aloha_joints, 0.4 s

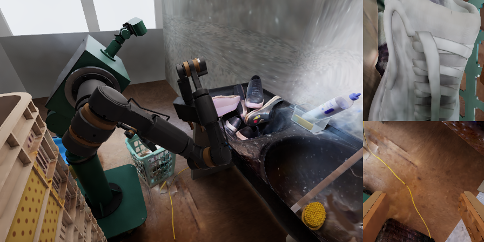R joints 3 83 -144 126 -140 132 43, 364 -249 32, 29 1 -96, 54 -83 15, 43. L joints -104 -100 120 -82 40 38 -66, 249 229 -504, 40 -11 -91, 31 -92 25, 72. Camera 65 -802 499, 31 76 -57, 93 -38 0
[-1.815, -1.747, 2.097, -1.435, 0.696, 0.670, -1.153, 1.00, 0.044, 1.442, -2.505, 2.206, -2.447, 2.302, 0.757, 0.60]

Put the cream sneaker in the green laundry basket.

[-1.659, -1.698, 2.231, -1.873, 0.657, 0.956, -1.021, 1.00, 0.044, 1.442, -2.505, 2.206, -2.447, 2.302, 0.757, 0.60]
